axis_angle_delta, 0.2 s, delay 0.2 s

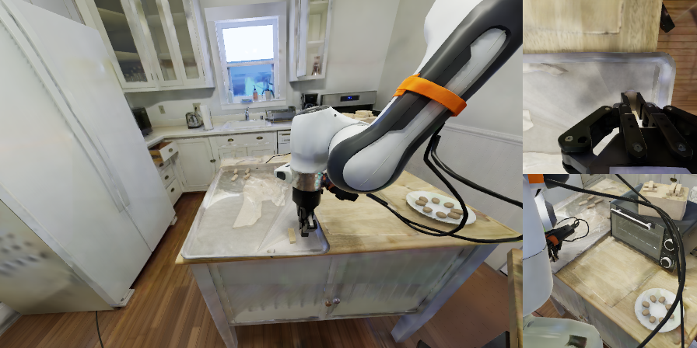R 506 183 40, -1 1 -100, -80 60 1, 15. Camera 298 483 428, 71 -53 -47, -63 -78 -7

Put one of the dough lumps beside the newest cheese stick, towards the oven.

position: 0.9 0.0 -1.6; rotation: -0.55 -0.37 -0.75 1.2; gripper: 0.0
